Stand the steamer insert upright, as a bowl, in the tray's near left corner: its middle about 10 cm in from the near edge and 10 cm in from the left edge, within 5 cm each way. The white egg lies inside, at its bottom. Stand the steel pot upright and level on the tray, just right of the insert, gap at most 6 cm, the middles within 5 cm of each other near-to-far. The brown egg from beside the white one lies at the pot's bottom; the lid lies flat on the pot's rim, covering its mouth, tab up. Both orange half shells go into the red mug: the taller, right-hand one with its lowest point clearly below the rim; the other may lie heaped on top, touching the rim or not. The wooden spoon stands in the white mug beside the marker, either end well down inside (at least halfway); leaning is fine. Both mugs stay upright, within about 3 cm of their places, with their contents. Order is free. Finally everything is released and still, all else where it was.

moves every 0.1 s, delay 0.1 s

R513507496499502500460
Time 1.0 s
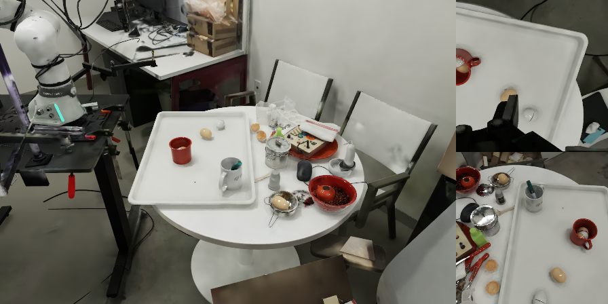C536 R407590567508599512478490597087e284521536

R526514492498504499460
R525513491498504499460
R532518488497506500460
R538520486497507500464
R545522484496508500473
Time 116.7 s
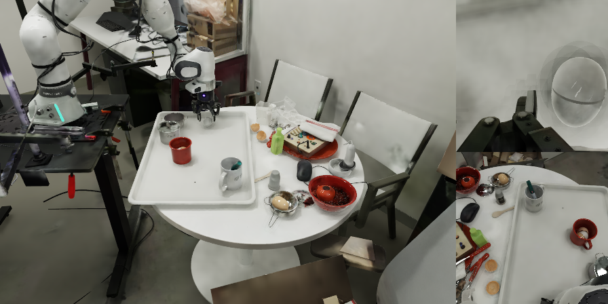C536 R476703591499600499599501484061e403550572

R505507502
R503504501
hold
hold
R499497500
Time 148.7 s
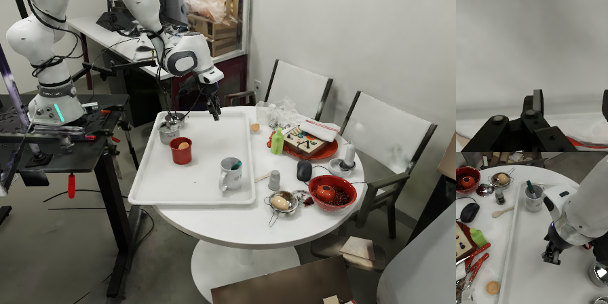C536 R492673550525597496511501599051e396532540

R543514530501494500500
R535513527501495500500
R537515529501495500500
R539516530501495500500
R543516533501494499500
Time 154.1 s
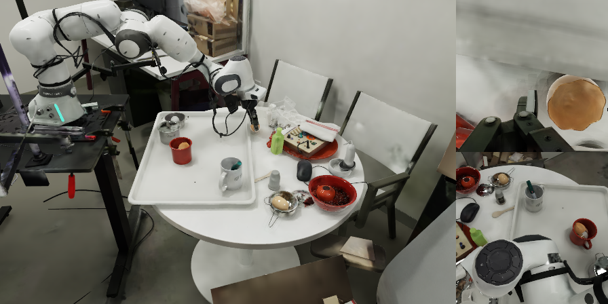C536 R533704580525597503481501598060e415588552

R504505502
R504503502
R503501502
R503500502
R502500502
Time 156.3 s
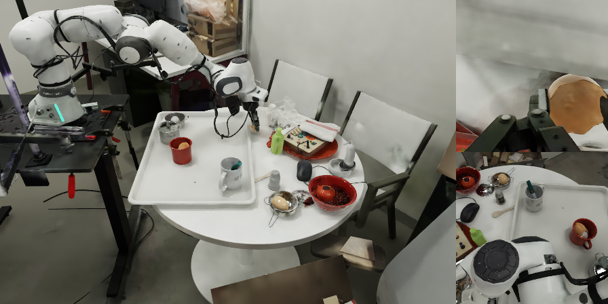C536 R535706580525597505481500598043e415592552

hold
hold
hold
hold
hold
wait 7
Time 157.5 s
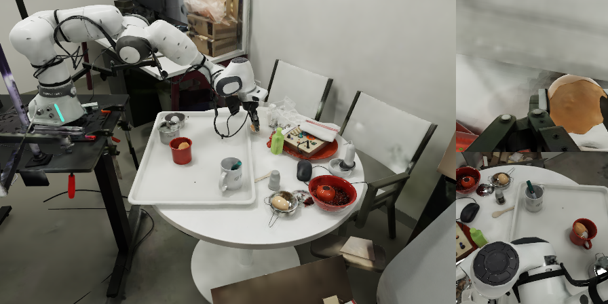C536 R535706580525597504481500598043e415592552

hold
R499491500
R499481500
R494469497501501500490
R489458493501503500490
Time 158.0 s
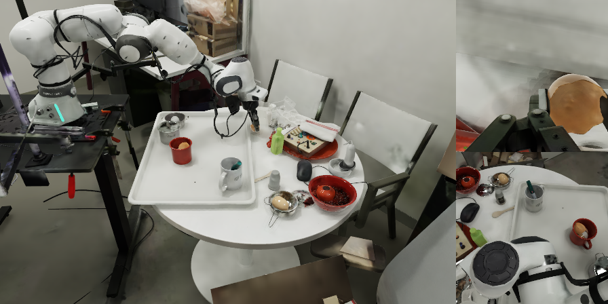C536 R535704580525597503482501598043e415588551

R475452483501505501490
R462450473501507501490
R454456470502507501490
R449463470502507501490
R448468474502506501490
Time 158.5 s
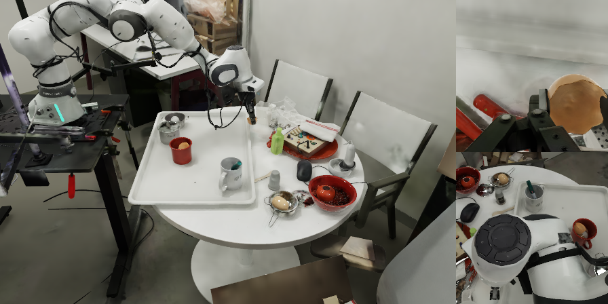C536 R528691571524597501490502599043e414570547

R459476485502503500490
R461477488502503500490
R463477488502504499490
R461476484502505499490
R471480490502504499490
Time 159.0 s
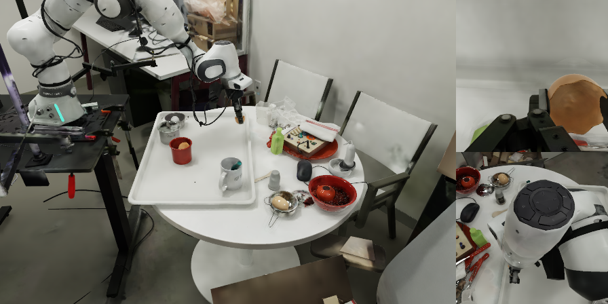C536 R514684561522598499498502600043e409553543

R470479488502504499490
R468479487502504498490
R464479484503505498490
R472482491503503498490
R471481490502504498490e480471497
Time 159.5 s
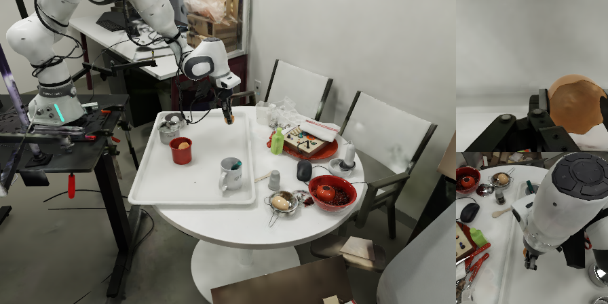C536 R501679551520598497507502600043e403541540

R470481489502504498490
R466481486502505498490
R475483492502504498490
R473483491503504498490
R471483489503505497490
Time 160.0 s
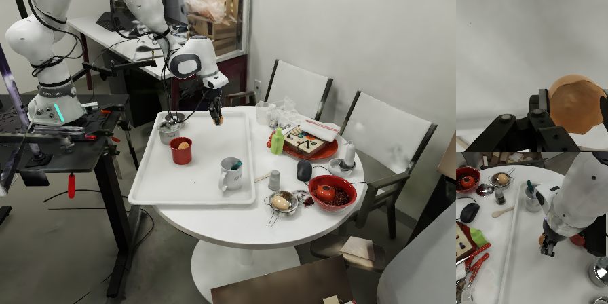C536 R491675543519598494515503599043e396533538

R467484485503505497490
R475486491503504498490
R474486491502504498490
R473486489502504497490
R469486486502505497490
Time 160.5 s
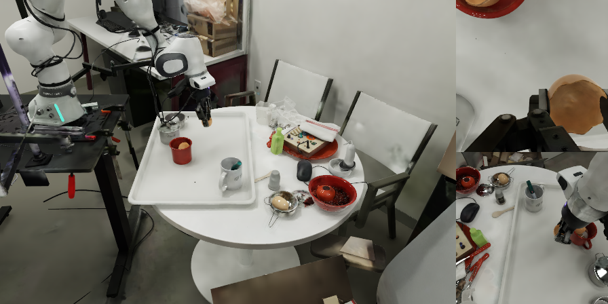C536 R479673534518598493523503597043e390526537

R477488491502503497490
R476489490502503497490
R476491490502502497490
R476492489502502497490
R478493490502502497490
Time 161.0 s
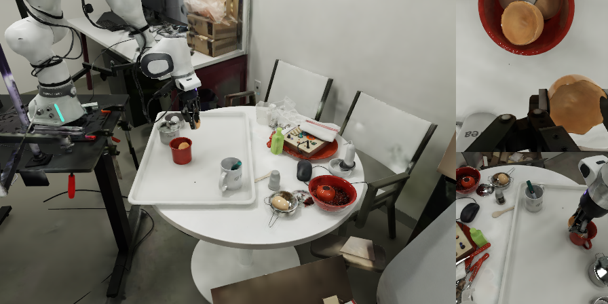C536 R469671527517598492529503596043e385522536

R487493496502500497490
R492496499501499497490
R496499501501499497490
R497502502501498497490
R499503502501498497490
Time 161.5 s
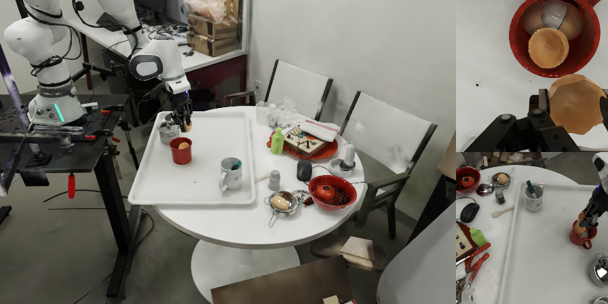C536 R461672522517598492533502594043e382520534

R500503503501498497490
R502503504501498497490
R502503504501498497490
R503504504501498497490
R505503505501498496490
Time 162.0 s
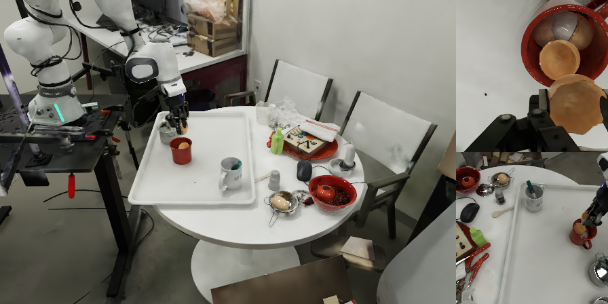C536 R457673520516598492535502594043e382520534

R507503506501497496490
R509502508501497497490
R510502509500497497490
R511501509500497497490
R511501509501497497490
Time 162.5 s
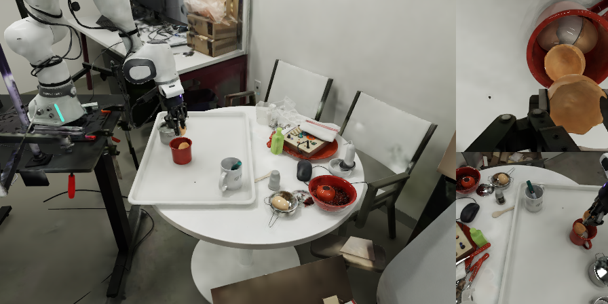C536 R457673520517598492535502594043e382520534

R509502508501497498490
R506503504
R505502503
R505501501
R504500500
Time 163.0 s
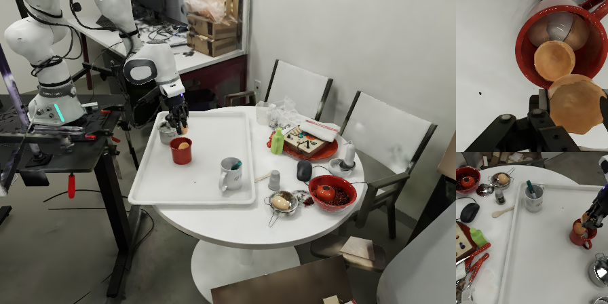C536 R458674522519598493533500594043e383520534

R503500499
R501500498
R499500497
R499500498
hold
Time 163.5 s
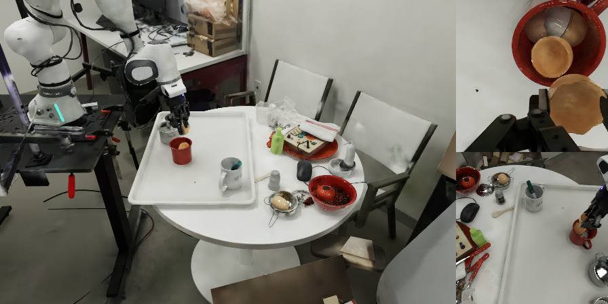C536 R459674522520598493533500595043e383521534

hold
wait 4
R496507496
R493514493
R493520492
R495523492
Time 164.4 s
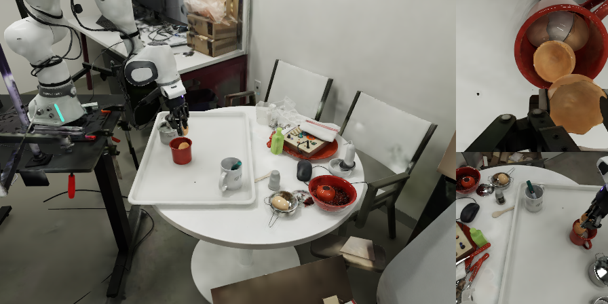C536 R458676521518598493533500595043e385522533

R498518494
R501517496
R503514498
R504513499
R504510499
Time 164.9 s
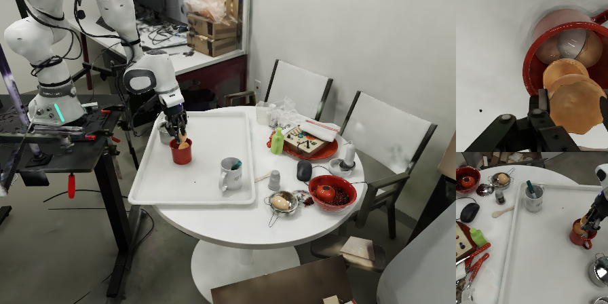C536 R456682520518598494533500594043e389526532

R504509499
R504508498
R504509498
R504509498
R504509498
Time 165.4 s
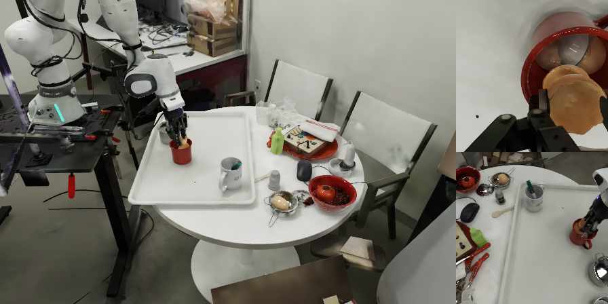C536 R456686520518598494532500595043e391528532

R504506498
R503503499
R503501499
R503499499
R503499498
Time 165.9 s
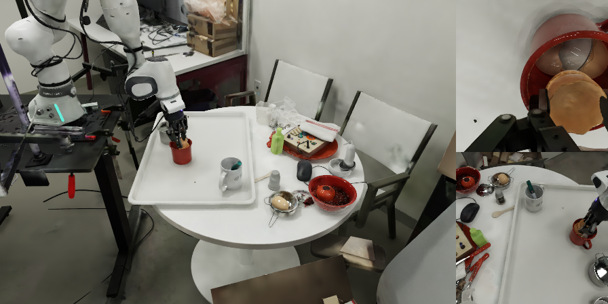C536 R456688520518598494532500595043e393530533

R503499498
R502500499
hold
hold
hold
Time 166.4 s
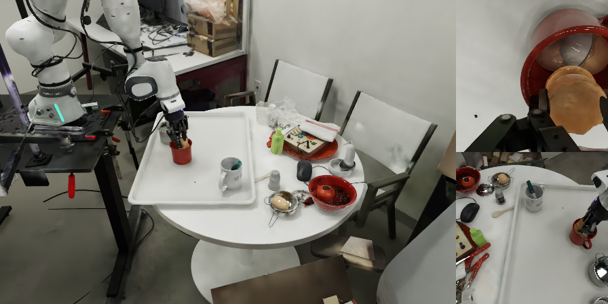C536 R457688520519598493532501595043e394530534

hold
hold
hold
R500499500500500500514
R500499500500500500509
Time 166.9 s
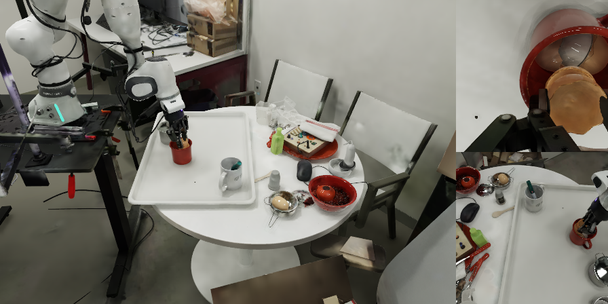C536 R457688520519598493533500595043e394530534

R500499500500500500509
hold
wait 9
R500487500
R500475500
R503462498
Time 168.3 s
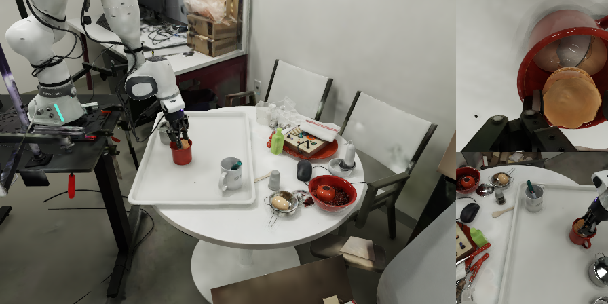C536 R458686520520598493532500595052e392529533

R503453497500499501500
R511456494500498501500
R519463490500496501500
R526471487499495501500
R521483490499495502500
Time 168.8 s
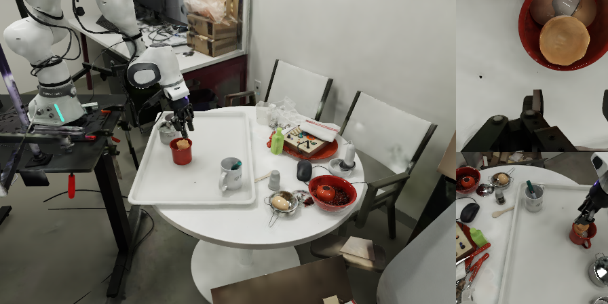C536 R465673517523597492532500595052e385523531

R526492489500495502500
R531497490500495502500
R539499487500495502500
R534503490501495502500
R537508490501495501500
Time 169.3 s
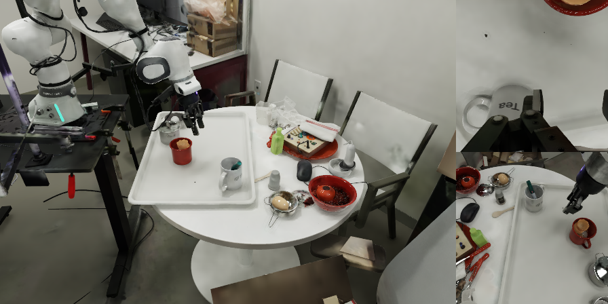C536 R477667511524597491528502596052e385524527

R540511489501494501500
R545512487501494501500
R537512490501495501500
R539513490502495501500
R541515490502494501500
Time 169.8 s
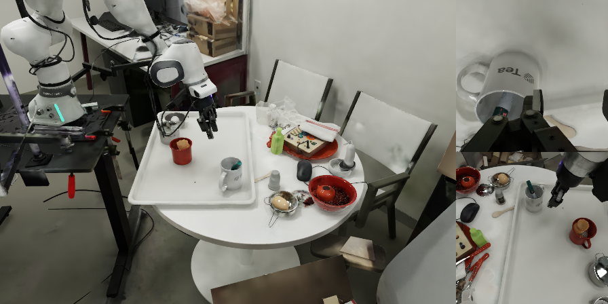C536 R491668506526596491524503597052e391531524

R546515488502494501500
R539514491502495501500
R540516491502495501500
R542518491502495501500
R547520489502494500500
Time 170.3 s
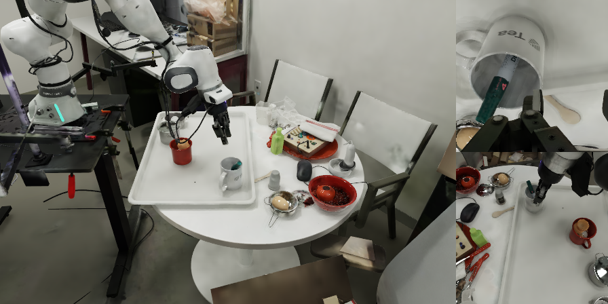C536 R504671501527596491519504598052e397540520

R540517491502495500500
R540521491502495500500e521542492
R541524491502495500500
R545527490502495500500
R539523494502495500500
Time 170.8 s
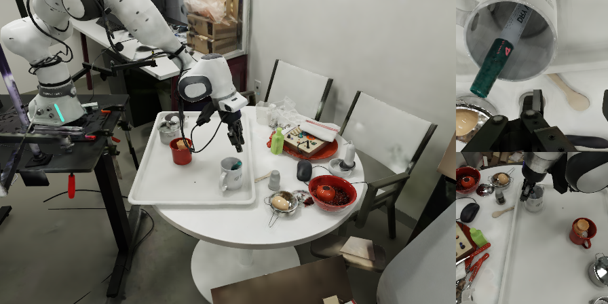C536 R515676496529595491516505599052e402550518

R537527496502495500500
R533529497502496500500
R530529498502496501500
R527527499503496501500
R523521500503497500500
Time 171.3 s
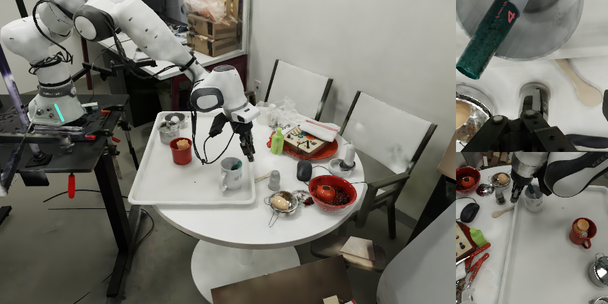C536 R526685493530595491512506599052e407565516

R519518501503497500500
R514516502503498500500
R511515503503498501500
R509514504503498501500
R508513505503498501500
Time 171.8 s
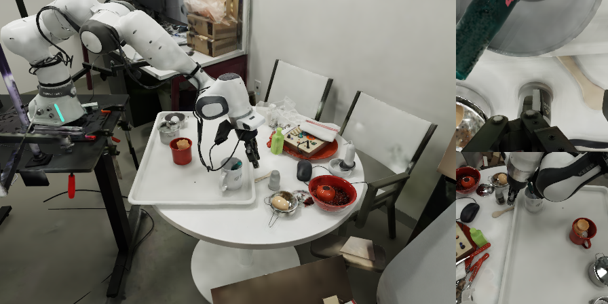C536 R530690492531595491511506599052e409573516

R508513505503498501500
R507513505503498501500
R506510505503498501500
R505507505503498501500
R505505505503498501500
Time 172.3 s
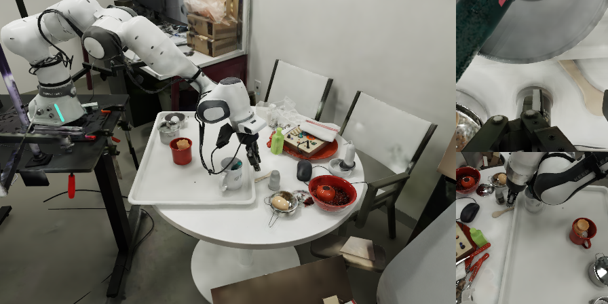C536 R531693492531595491511506599052e410577517

R504503505503498501500
R504502504
R502502502
R501502501
hold
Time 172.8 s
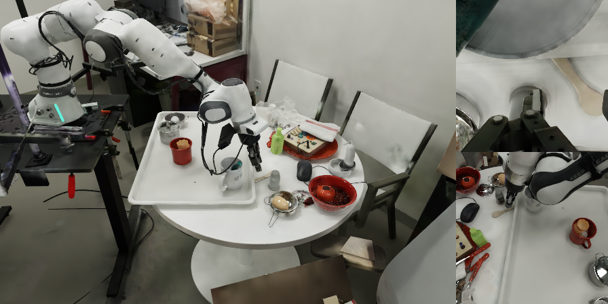C536 R532694493530595494509504600052e410579517

hold
hold
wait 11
R501509500498499500493
R504518500496497500493
R504518500496497500494
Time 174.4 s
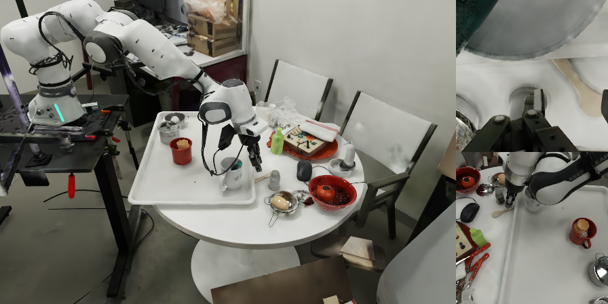C536 R532696493530595494509504600045e410581517

R507523499496498500500
R509523497496499499500
R509522496496499499500
R508517496496499499500
R508515496496499500500
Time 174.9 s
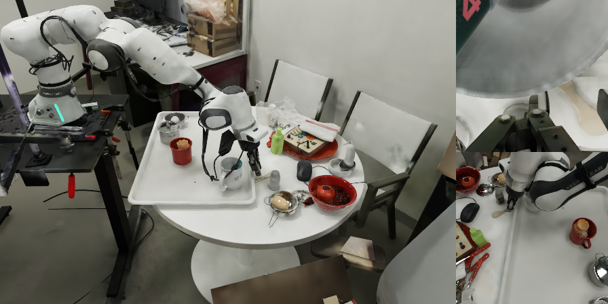C536 R532702494530595494507504600044e411587518

R508513496496499500500
R508512497496499500500
R508512497496499499500
R507511498496499499500
R507510498497499499500
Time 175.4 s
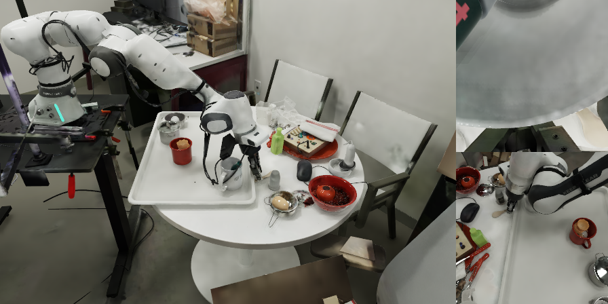C536 R533706493530595494507504600044e411593519

R507509498497499499500
R506509498497499500500
R506507499497499500500
R506505499
R505505500
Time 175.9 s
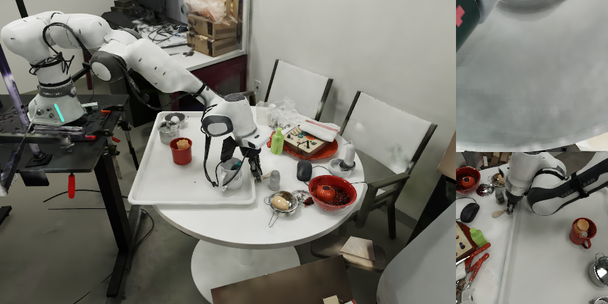C536 R533708492530595493507505600044e410596519

R504505500
R504505501
R503505501
R502505501
R501505500
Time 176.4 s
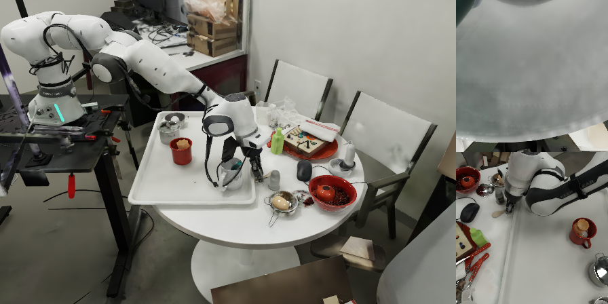C536 R535708493530595493506506600044e410598520

R499505499
R498505498
R497505498
R497505498
R496505499
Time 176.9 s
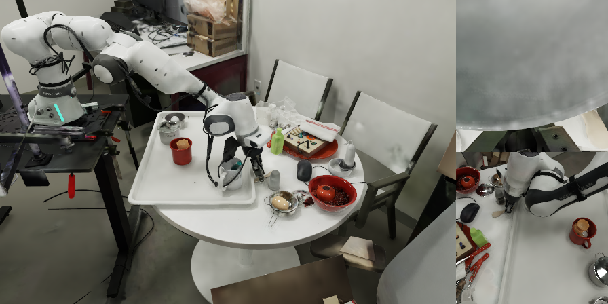C536 R535708493531595492506507600044e410599521

R496505499
R496505499499501500460
R496505499500501500460
R496505499500501500460
R494504497500501501469e500496498
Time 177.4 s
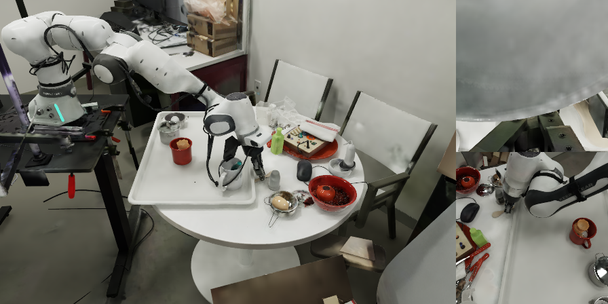C536 R536707494531595492505507600022e411599521

R494504496500501501478
R492507499500501501488
R491508499
R491508499
R492507499
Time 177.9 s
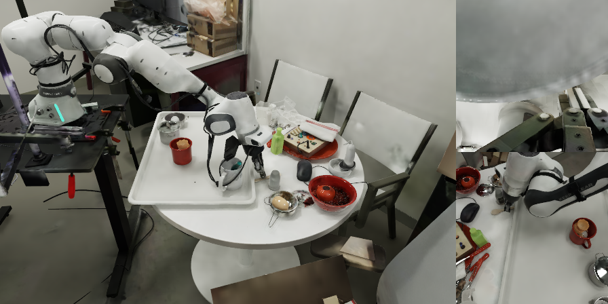C536 R537706493532594491505508600000e411599521

R492507499
R492507499
R492507499
R492507499
R492507499
R492507499
R492507499
R492507499
R492507499
R492507499
R492507499
R492507499
R492507499
R493506503502503501500
R495505506503504501500
R496504510504505501500
R498504514505506501500
R499504519506507501500
R500504525507507500500
R501504529506506500500
R501504530506506500500
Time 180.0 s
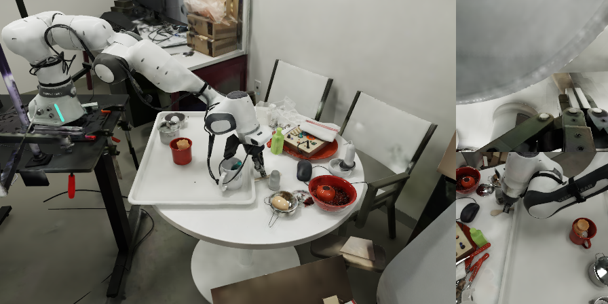C536 R537706495531595492510506599001e411599522

R501504530506506500500
R500504529505506500500
R500504529504505500500
R499504529504505500500
R499504528503505500500
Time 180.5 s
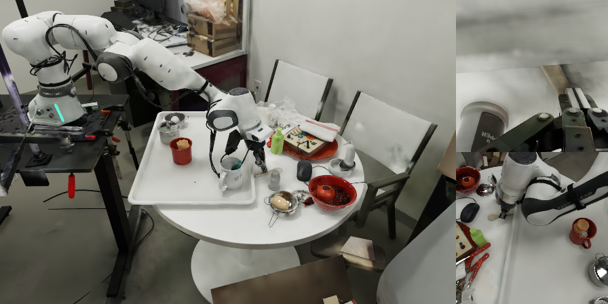C536 R539706504532595493514503599001e412599526

R498504525503505500500
R498502520502505500500
R498499513502504500500
R498499511502504500500
R498499512503504500500
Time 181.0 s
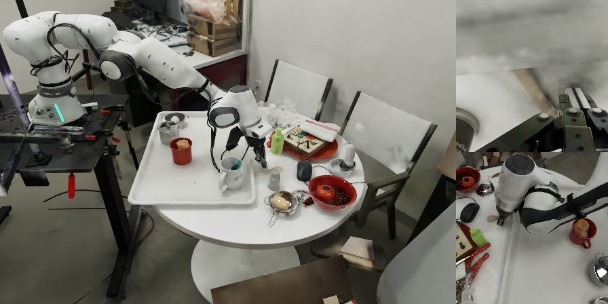C536 R539708509532595492516503599000e412599528

R498499514503504500500
R498499515503504500500
R497499513502504500500
R497499510502503500500
R496499507502503500500
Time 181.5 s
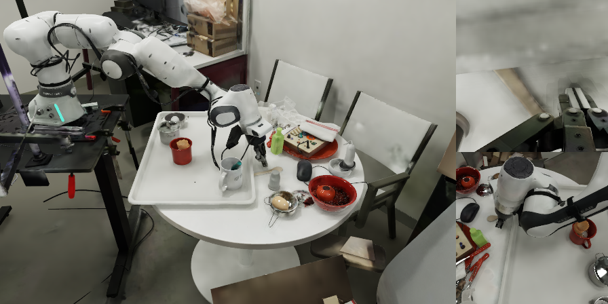C536 R540708512532594492517502599000e413599529

R496499506503503500500
R496499506503503500500
R496499506503503500500
R496499506503503500500
R496499506503503500500
R494490504502502500532
R493480503502501500532
R489479494503497500529
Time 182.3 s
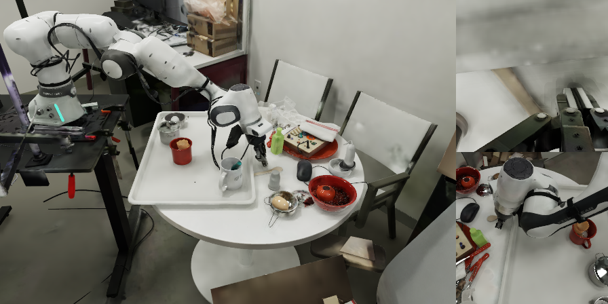C536 R540707512532594492517503599013e413598529

R486479485503492500520
R485480475503488500511
R485481474503486500500
R489481484503489499500
R493485491503490498500
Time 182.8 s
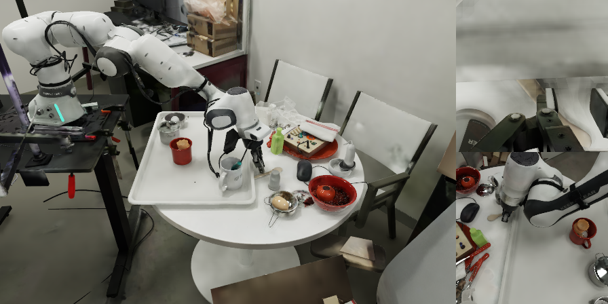C536 R536707504530595495507503600033e412594524

R496487497503490498500
R497489499502491498500
R500492501502493498500
R502494503502496497500
R504496505502497497500
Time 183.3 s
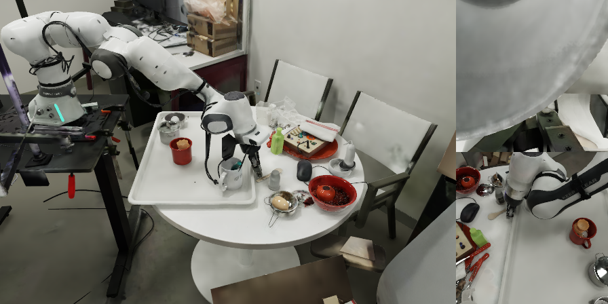C536 R533708500530595499498502600033e411593519

R504497505502498497500
R504499505502498497500
R505501505503499497500
R505503505503499497500
R505503505503499498500
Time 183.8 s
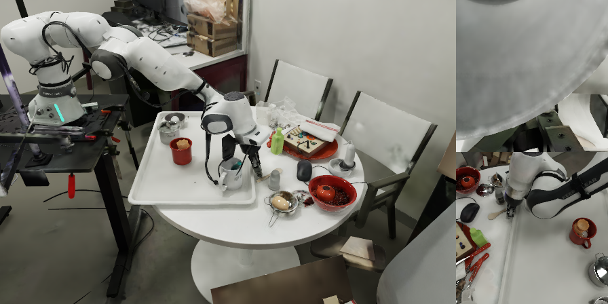C536 R534708500531595499497502600033e411594519

R504503505502499498500
R502503505
R501503505
R501503505
R501503505
R501503505
R501503505
R500503505
R500503505
R499494504
R498484504
R496474503
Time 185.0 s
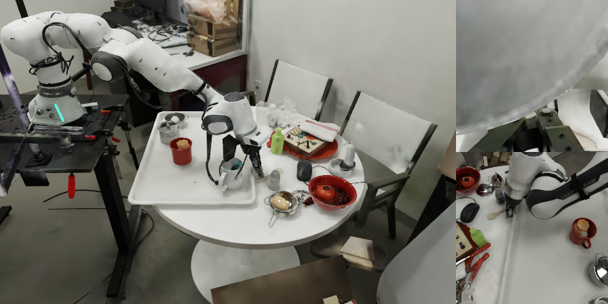C536 R534708500531595499497502600033e411594519

R495465502
R494456497502501499500
R494451494502503498500
R494457492502505498500
R493466493502507498500
